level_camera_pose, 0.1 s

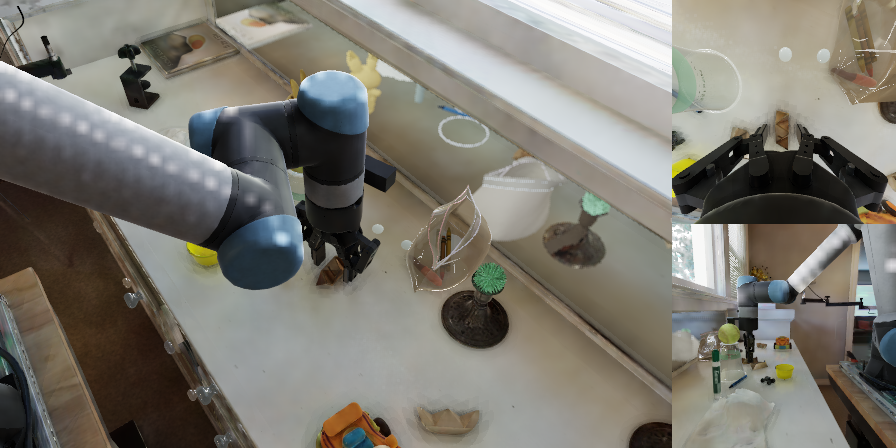R -3 602 473, 0 100 0, 81 0 -58, 46. Camera 629, 0 74 68, 100 0 0
R499650368500600500581500442046

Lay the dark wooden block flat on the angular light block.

R499651368500600500581501442006
